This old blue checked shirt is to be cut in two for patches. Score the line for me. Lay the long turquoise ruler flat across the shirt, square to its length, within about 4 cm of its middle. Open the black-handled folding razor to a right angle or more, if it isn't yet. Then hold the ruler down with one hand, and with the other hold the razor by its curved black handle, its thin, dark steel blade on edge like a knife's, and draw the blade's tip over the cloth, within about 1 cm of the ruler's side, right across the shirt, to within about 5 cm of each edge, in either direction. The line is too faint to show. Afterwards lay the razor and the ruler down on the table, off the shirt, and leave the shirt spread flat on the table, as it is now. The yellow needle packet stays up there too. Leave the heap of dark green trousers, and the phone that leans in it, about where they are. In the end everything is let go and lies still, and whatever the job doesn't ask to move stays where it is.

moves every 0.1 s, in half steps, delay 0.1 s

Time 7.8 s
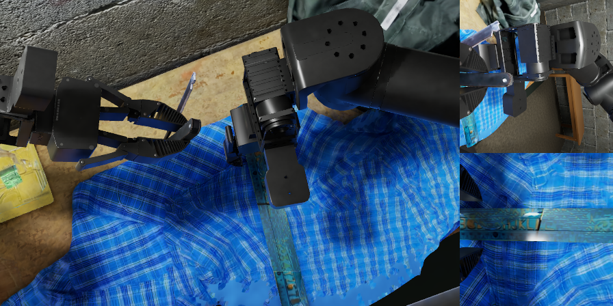C573 R513709314501600499403500477056e593630296 L489654303592538502503499400017e421630216

R505480478490500546460 L527490503485486479490
R523496471488500551460 L530492500485488479490
R516496466487500557472 L530492501485488479490
R518504473490500541484 L530494501485488479490
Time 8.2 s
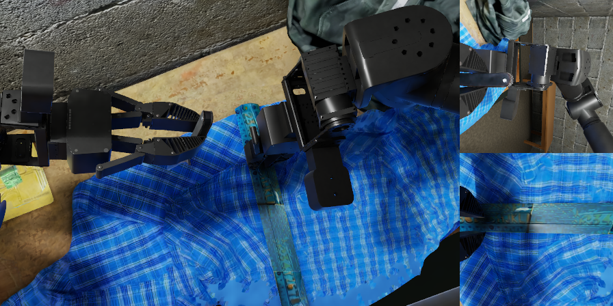C573 R513705310467594492408466478011e608628292 L494653303597524509513486402017e423634212

R514510482494500526500 L532494500487486479490
R502512490497500514500 L530494500484486481490
R507518499 L530494500485488479490
R500518500 L530494501487488479490
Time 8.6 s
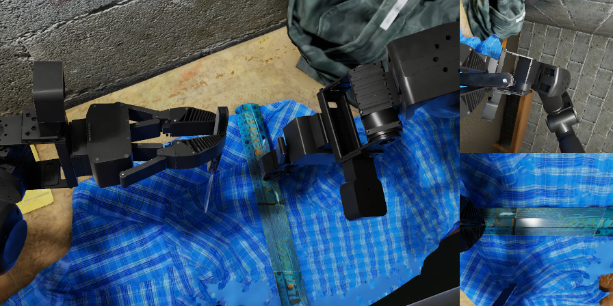C573 R515707307452587489415450480000e617627288 L500653303598511517520473406017e426638209

R497518497 L530496500485488479490
R497510497 L526494500488490482490
R500506496 L522494500489492485490
R500504496 L511494500495496491490
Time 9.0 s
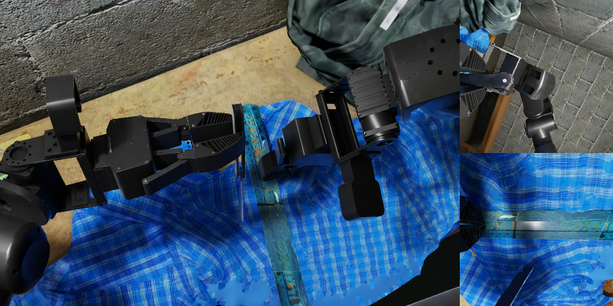C573 R515709307451587489415450481000e616627287 L506652303597500525523460411017e430642205

R500502496 L504494500
R500502496 L501492503
R500502496 L501494503
R502502496 L501494503
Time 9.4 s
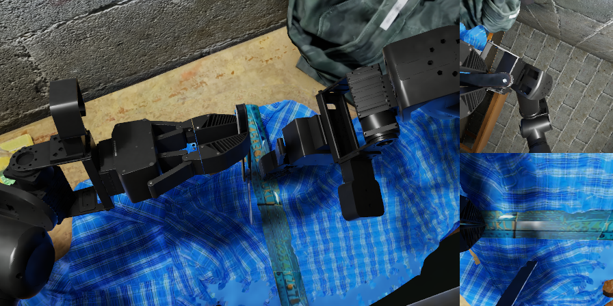C573 R515709307451587489416450481000e616627287 L507652303597498526523458412017e431643204

R502502496 L499494502
L499496502
hold
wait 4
R500502500 L506500481
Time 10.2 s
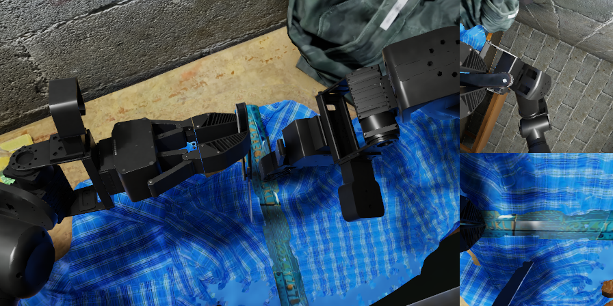C573 R515710307451587489416450480000e616627287 L507652303597498526523459412017e431643203

L514504460
L524512426500500500490
R500504500 L533514403502498501490
L531514409
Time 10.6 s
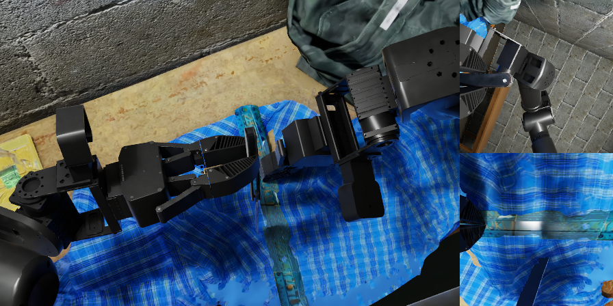C573 R515710306451587488416450480000e616627287 L510652294596498527524460411017e429642196

L525512424
L517512444
L512514455500502500490
L509514463
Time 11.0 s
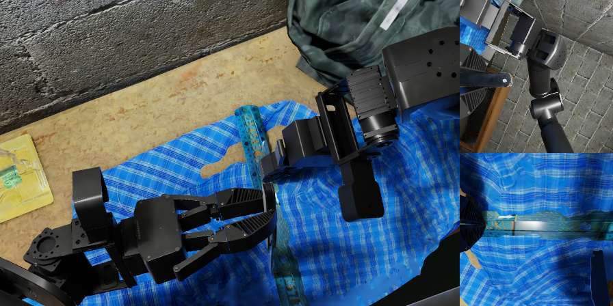C573 R515710306451587488416450480000e616628287 L515654280596498527524461411017e428641184

L508514464499500502490
L503516488513500505490e515508485
L498518510526500506490e524520504
L494516526534498507490
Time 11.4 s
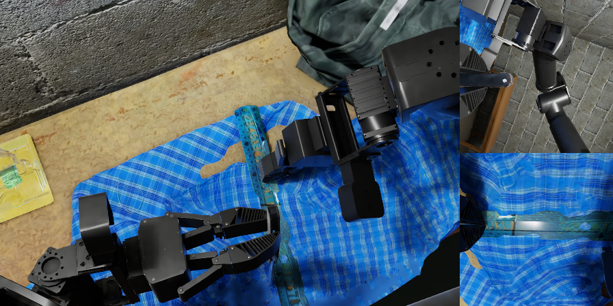C573 R515710306451587488416450480000e616628287 L516656276597498526524468408017e429641181

L495518524541500510490
L494510536524500505490
L490506550
L486502555
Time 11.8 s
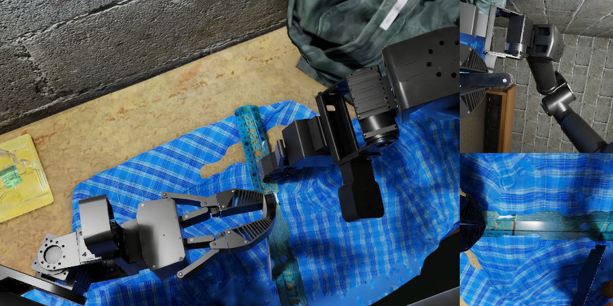C573 R515710306451587488416450480000e616628287 L514659283597497526525489404017e434645186

L486502555
L489502554
L489502554
L487502553
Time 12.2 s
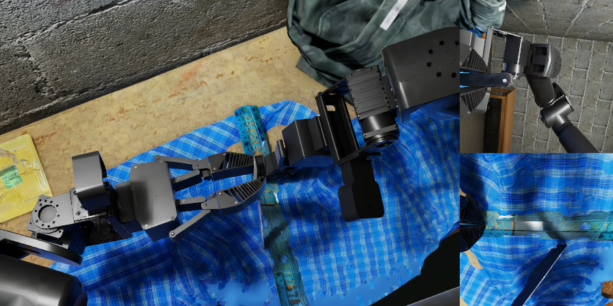C573 R515710306451587488416450480000e616628287 L512659294597497526525489404017e436647195

L486502555
L488502556
L489502554
L489504554
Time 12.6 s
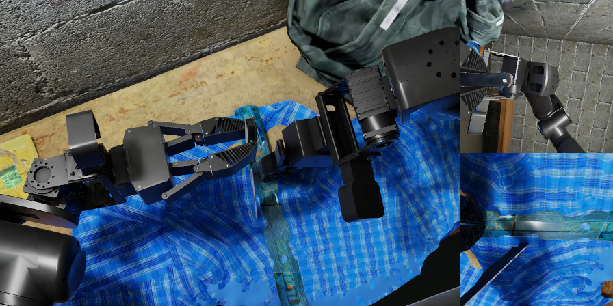C573 R515710306451587488416450480000e616628287 L509658305597496526525489404017e439647205

L487504553
L487502553
L488502556
L488502556
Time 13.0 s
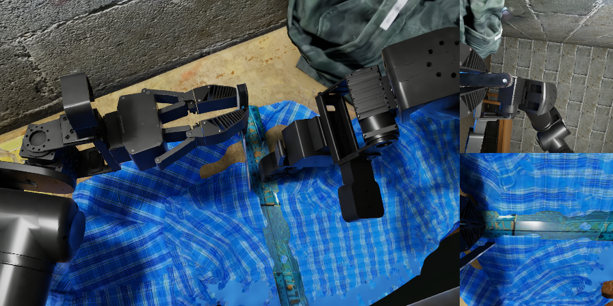C573 R515710306451587488416450480000e616628287 L506659316597497526525489404017e442646216

L488502556
L488498551506500502490
L488494549511500505490
L488494545513500505490
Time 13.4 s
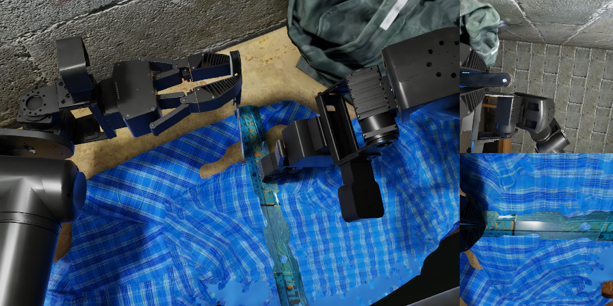C573 R515710306451587488416450480000e616628287 L504658326597497525525492403017e445643227

L490494541516500504490
L490496535514498503490
L492496531511498505490
L493498517506500502490
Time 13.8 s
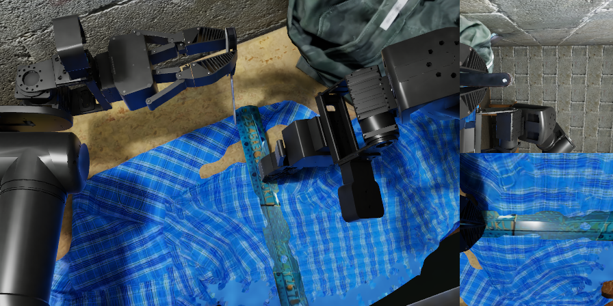C573 R515710306451587488416450480000e616628287 L503657334597497525525503403017e449639237

L497500507
hold
Le490496498
Le490496498
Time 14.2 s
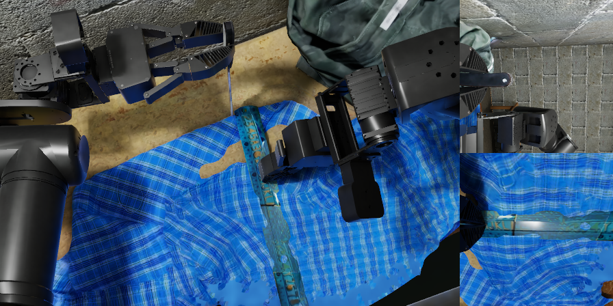C573 R515710306451587488416450480000e616628287 L502656336597496525525504403017e451637240

L499506497
hold
hold
hold
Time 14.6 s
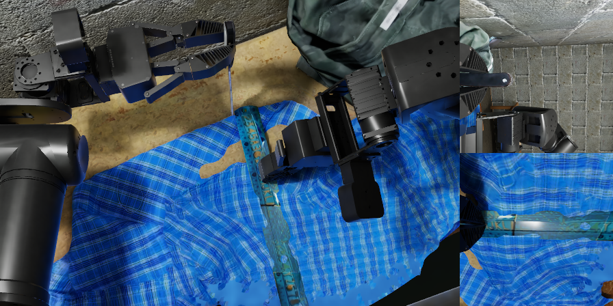C573 R515710306451587488416450480000e616628287 L502656335597497525525505403017e450637240

hold
hold
hold
hold
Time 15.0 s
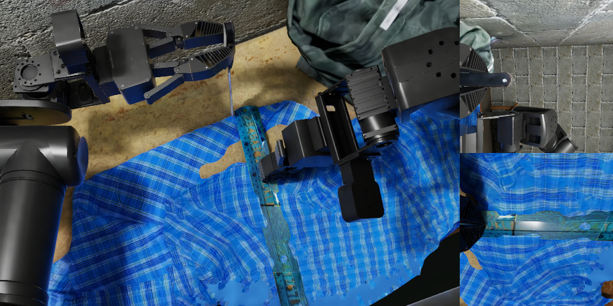C573 R515710306451587488416450480000e616628287 L502657335597497525525504403017e448637239

hold
L488478497499498502490
L478456495496498505490
L476476486473492519490
L482504482452486532490
L487518473445486538490
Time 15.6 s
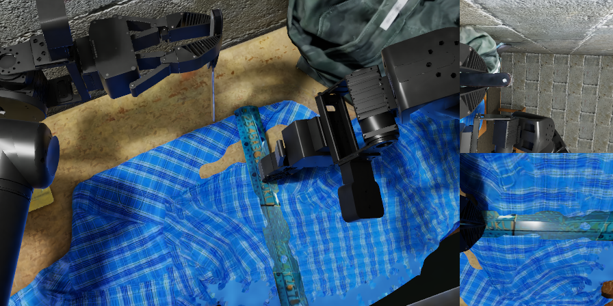C573 R515710306451587488416450480000e616628287 L497653335595510531532492405017e439636233

L493518475445486538490
L489526480450488542490
L483534484453490546490
L479554489461496553490
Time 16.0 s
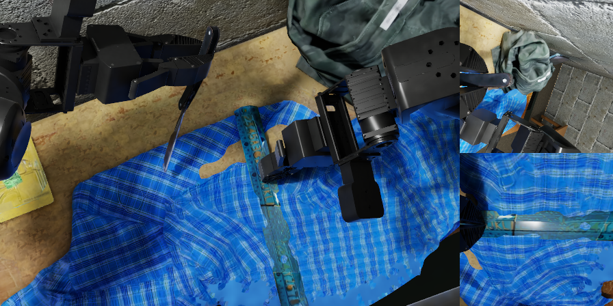C573 R515710306451587488416450480000e616628287 L493660331582550528548467419017e428627232

L479566493468502556490
L475592498479512561490
L471608503489522565490
L470620500492526566490
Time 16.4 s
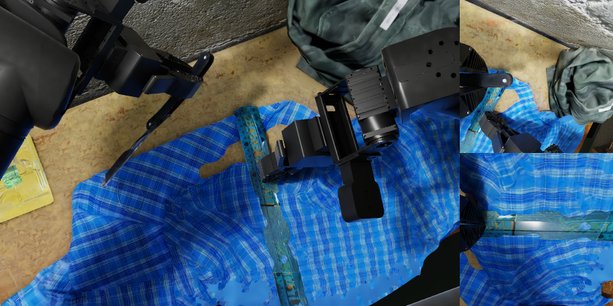C573 R515710306451587488416450480000e616628287 L488677330553584513558475423017e433617246

L469620502497530566490
L471608501498528558490
L474594500497524549490
L480566501498514532490
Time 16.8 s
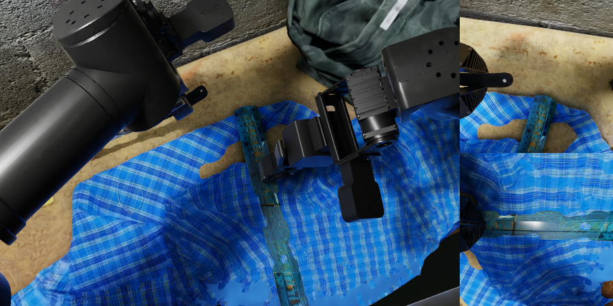C573 R515710306451587488416450480000e616628287 L482700330514599505548497412017e445614256

L489544500499506517490
L493532501499502508490
L502532496
L502528496
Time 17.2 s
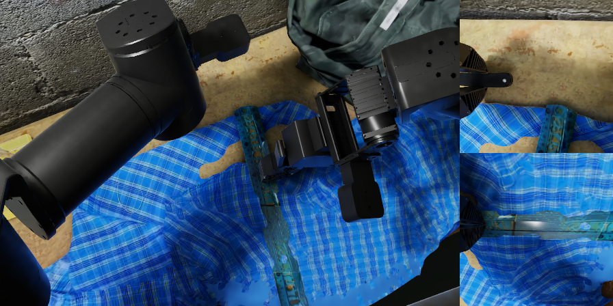C573 R515710306451587488416450480000e616628287 L480709331503600504543502410017e453615258

L499528497
L503516499
L503506497
hold
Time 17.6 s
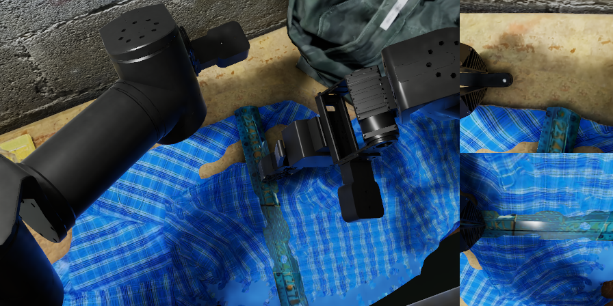C573 R515710306451587488416450480000e616628287 L480713331503600503543502410017e455617258

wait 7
L500500500500500500514
L500500500500500500514
L500500500500500500512
L500500500500500500505
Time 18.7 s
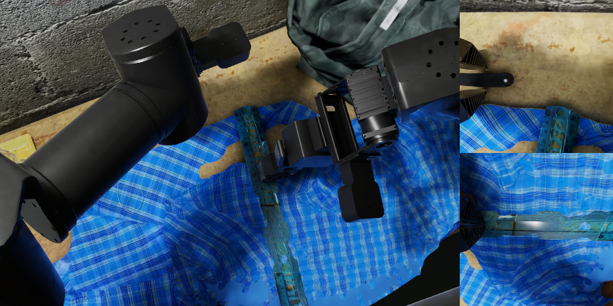C573 R515710306451587488416450480000e616628287 L480713330503600503543502410026e455617258

R501488503 L498474499
R501476503 L498446499
R497472512504500484540 L453432483502500501531
R489470526511502468540 L411434459502500501531
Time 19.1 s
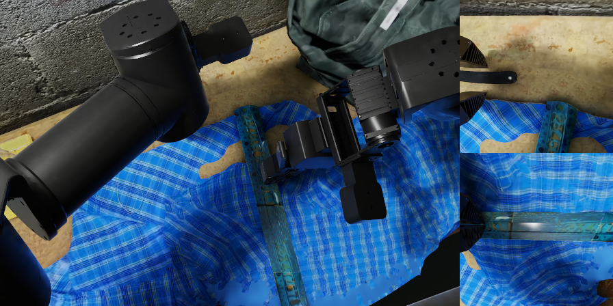C573 R517709306455589488414454480004e615627288 L479707329503600503543502410033e450614257

R476470531513502464540 L380448444500498500523
R475476529512500461540 L384456441501500498509
R480482528511500463529 L391464444
R480482527509502467517 L402468449
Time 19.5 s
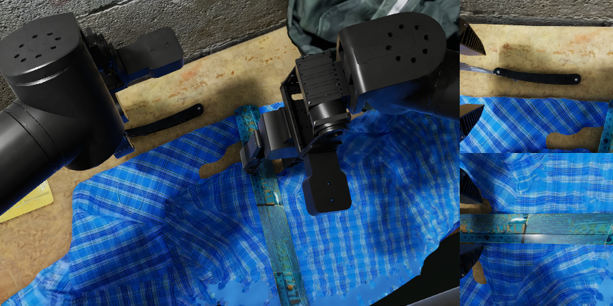C573 R515706310484599495404483478054e604629293 L456697318503600503544502410059e428608247

R486486523507502477507 L433478464
R485486515505502487500 L453484477
R493490512502502494500 L481492488
R491490507 L491496496
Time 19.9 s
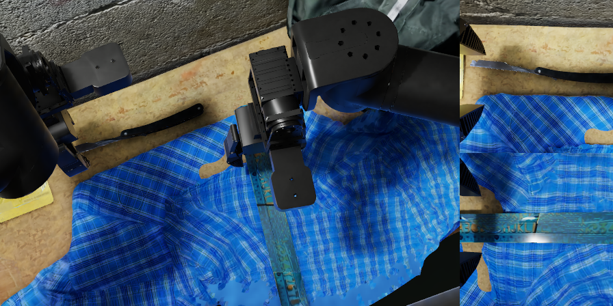C573 R514705313500600500403500478066e594630296 L444693311503600504544502410059e417605237

R494492508
R495492507
R493490506
R493490506
R495492507
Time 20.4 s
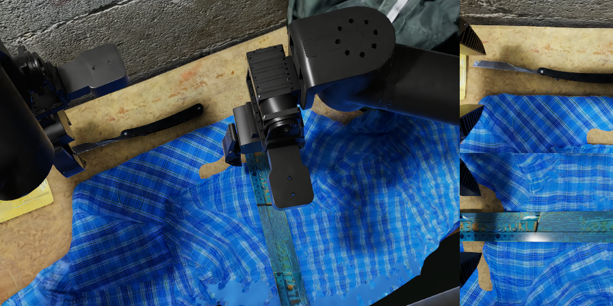C573 R514705313500600500402500478066e593630296 L443693311503600504543502410059e417604237

R496496505
R499498502
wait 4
R499514502500500500496
R497528501
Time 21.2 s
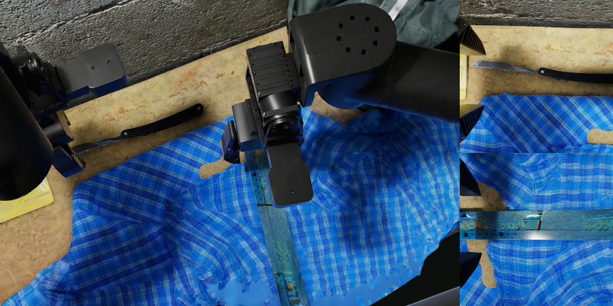C573 R513705314499600500402499478066e593630296 L443693311503600504543502410059e417604237

R499532497501498498500
R500528496
R500524496
R502522496
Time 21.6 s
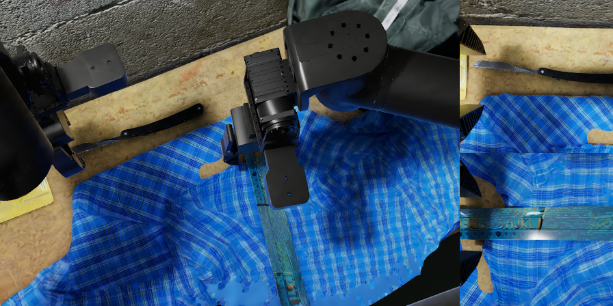C573 R513709314499600501402499478063e592631296 L443693311503600504543502410059e417604237

R500514494499498497460
R500506496499498497460
R499502497500498500460
R501502498500498500460
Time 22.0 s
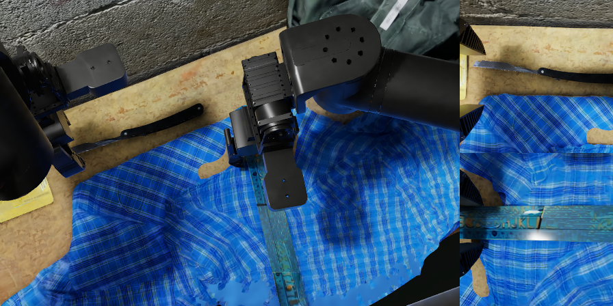C573 R512711314500600500403500478045e591631295 L443693311503600504543502410059e417604237

R503502499500500500460
R503502499501500498460
hold
hold
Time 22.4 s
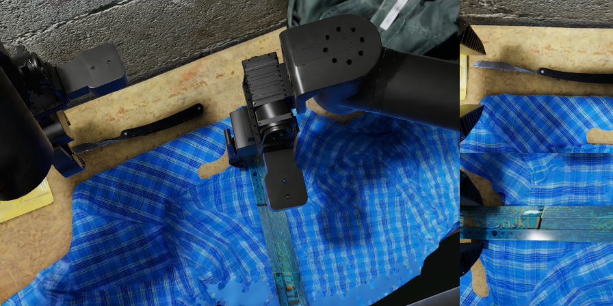C573 R513711314500600500403500477045e591631295 L443693311503600504543502410059e417604237

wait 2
R499478502500504500490
R498456506500508500490
R491464533499534502490
R486482555501560503490
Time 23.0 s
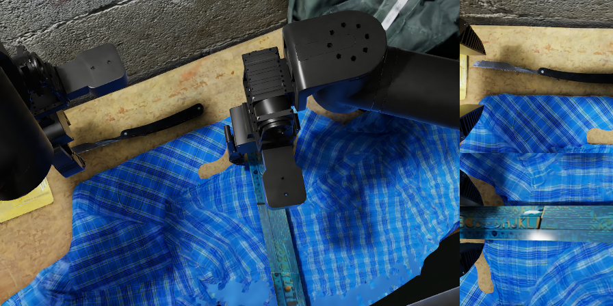C573 R512707315501600500401501484045e591631295 L443693311503600504543502410059e417604237

R485494557499568502490
R484498554499568502490
R485498559499568502490
R483500558499568502490e465504501
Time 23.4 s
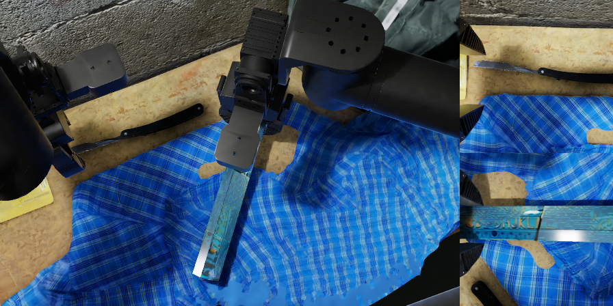C573 R510706327500600500405500533045e588634293 L443693311503600504543502410059e417604237

R485500559500568500490e457500504
R484496560500566500490
R482496560499568502490
R485496563500570500490
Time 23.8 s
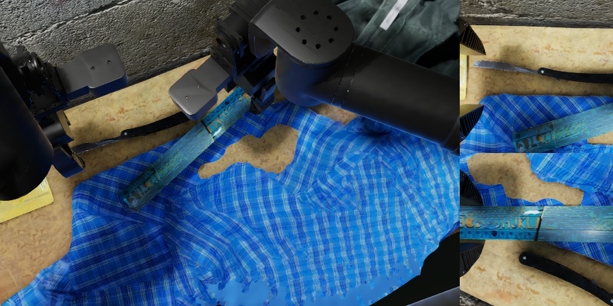C573 R507706339500600500433500574045e578635293 L443693311503600504543502410059e417604237

R486510555500562500490
R486520550499554502490e432478509
R494530530500530500490e459480509
R500528515503508499490
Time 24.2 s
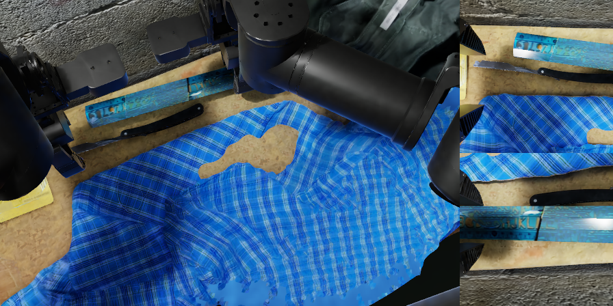C573 R504709349500600499468500595045e565633293 L443693311503600504543502410059e417604237

R502528501
R501524498
R500514500500500500514
R500504500500500500512
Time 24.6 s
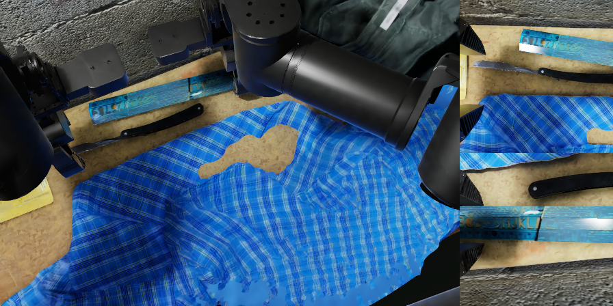C573 R504714350500600500470500595045e563633293 L443693311503600504543502410059e417604237

R497500501499500502509
R497498501e504490510
R500474500e515486517
R504448506
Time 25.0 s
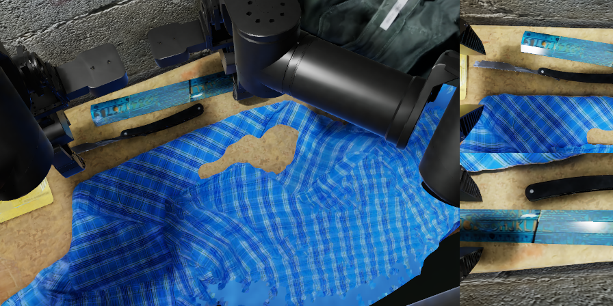C573 R504714349500600499470501595054e564632294 L443693311503600504543502410059e417604237

R503428488500500500512
R509416473500500500512
R507434477501498503509
R502456484e529476523
